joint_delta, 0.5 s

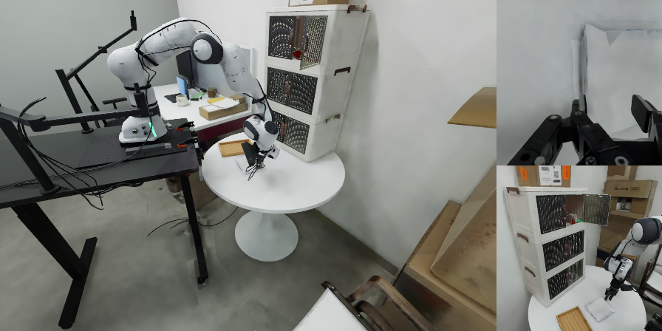R joints -20 66 -2 -96 44 141 -62, 520 -133 48, -2 45 -90, -2 90 45, 52. Camera 124 -1101 755, 28 78 -56, 94 -34 0

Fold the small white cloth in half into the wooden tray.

R486518506523501485492501
